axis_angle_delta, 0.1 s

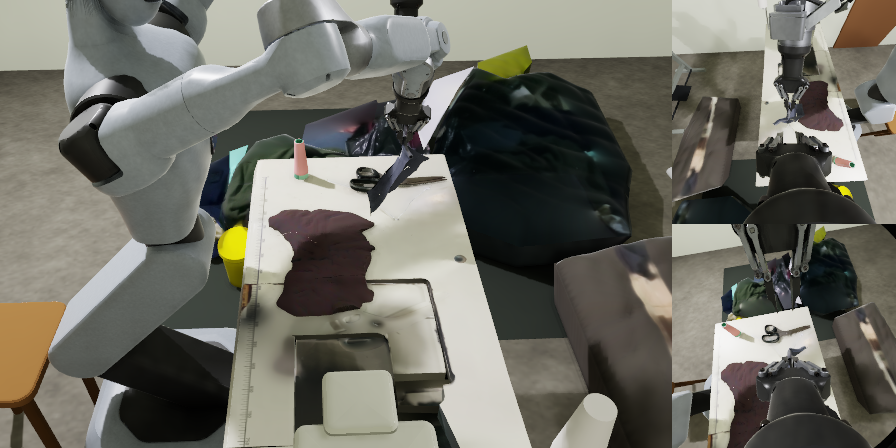R 494 126 217, 5 41 -91, 98 -18 -3, 9. L 502 214 293, -1 -43 -90, -100 3 0, 29. Camera 305 -954 894, 3 77 -64, 100 -4 0

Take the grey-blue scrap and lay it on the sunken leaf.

right position: 1.0 -3.4 -0.4; rotation: -0.20 -0.07 -0.98 12.9; gripper: 0.0
left position: 0.1 0.2 0.4; rotation: -0.29 -0.29 0.91 0.2; gripper: 3.0
